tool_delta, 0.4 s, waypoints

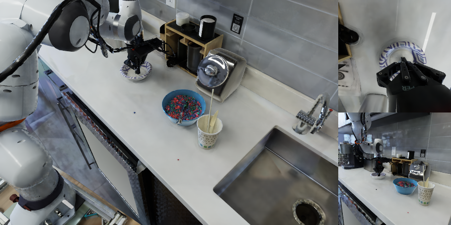R -153 717 918, 0 100 -1, -68 -1 -73, 4. Camera 741, 0 74 67, 100 0 0

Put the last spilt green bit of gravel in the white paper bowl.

R501500473500500500524
